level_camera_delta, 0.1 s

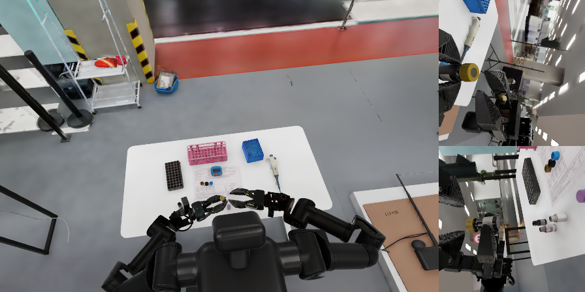R 23 1134 433, -95 23 20, -23 -12 -97, 33. L -6 1174 429, 92 4 40, 40 -23 -89, 22. Camera 1366, -2 84 54, 100 3 0

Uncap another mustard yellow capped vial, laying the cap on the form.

R498494494510497501500 L500494504501507497485
